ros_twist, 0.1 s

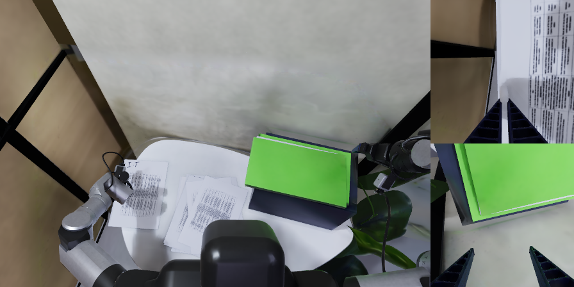R 436 -470 438, 40 21 -89, 21 93 31, 69. L 452 476 35, 31 27 -91, -6 -95 -30, 9. Camera -12 19 1306, 50 0 -87, 0 -100 -1

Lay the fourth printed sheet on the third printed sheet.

right_twist: {linear: {x: 0.000, y: 0.000, z: 0.000}, angular: {x: 0.00, y: 0.00, z: 0.00}}
right_gripper: {position: 0.070}
left_twist: {linear: {x: 0.002, y: 0.013, z: -0.016}, angular: {x: 0.00, y: 0.00, z: 0.00}}
left_gripper: {position: 0.000}
